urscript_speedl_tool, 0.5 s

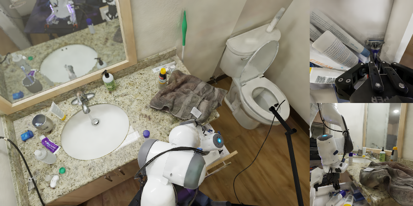R 223 1255 302, -26 96 10, -85 -18 -50, 11. Camera 1151, 0 89 45, 100 0 0

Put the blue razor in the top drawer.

speedl(in_tool([-0.001, 0.000, -0.008, 0.00, 0.00, 0.00]), a=5)
rq_move(181)
